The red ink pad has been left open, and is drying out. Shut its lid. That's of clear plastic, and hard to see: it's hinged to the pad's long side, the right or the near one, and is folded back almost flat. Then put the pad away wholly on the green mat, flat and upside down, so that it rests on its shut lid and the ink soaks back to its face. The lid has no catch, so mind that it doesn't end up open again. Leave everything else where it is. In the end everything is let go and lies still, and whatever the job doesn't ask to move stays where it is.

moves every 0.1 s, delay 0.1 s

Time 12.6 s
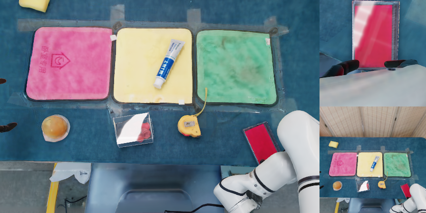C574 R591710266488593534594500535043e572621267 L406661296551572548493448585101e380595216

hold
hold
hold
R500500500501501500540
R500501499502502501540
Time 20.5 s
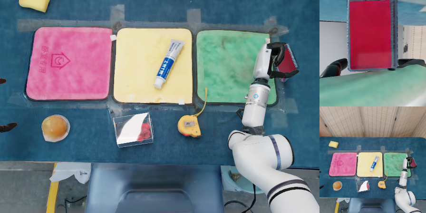C574 R601687341593527526474499596085e553632262 L406661296551572548493448585101e380595216

R473507495
R474508493499500503490
R468510490497500506490e490491506
R476508492497499505490e497492506
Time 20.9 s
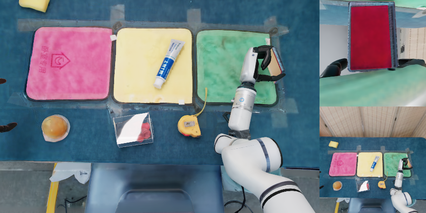C574 R589688338592530526473499596085e548632262 L406661296551572548493448585101e380595216

R478508493497500508490
R472510491496500511490
R478508494497500508490
R479509494497500509490
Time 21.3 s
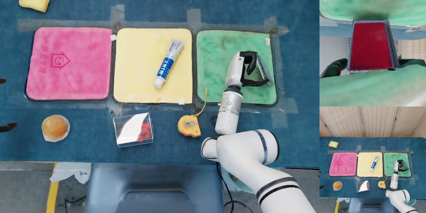C574 R579691336588541525473499596085e545627265 L406661296551572548493448585101e380595216

R474513492496500514490e502486509
R480510495496499510490e506491507
R484513496496500510490
R481520493495500514490
